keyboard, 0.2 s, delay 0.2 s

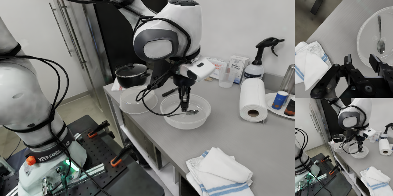R 101 345 450, 4 99 16, 18 -16 97, 41. Camera 540, -7 55 83, 99 12 0

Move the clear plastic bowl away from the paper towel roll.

> r2 s1 x1
